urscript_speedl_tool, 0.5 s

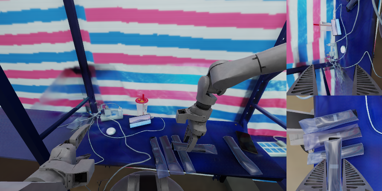R 227 501 418, -9 100 2, 9 -1 100, 49. L -235 391 348, 0 38 93, -3 93 -38, 119. Base. Camera 565, 0 45 89, 100 0 0

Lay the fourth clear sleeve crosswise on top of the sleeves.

speedl(in_tool([0.171, -0.056, 0.028, 0.02, 0.02, -0.11]), a=5) # right
rq_move(241) # right
speedl(in_tool([0.000, 0.000, 0.000, 0.00, 0.00, 0.00]), a=5) # left
rq_move(2) # left
set_base([0.000, 0.000, 0.000])
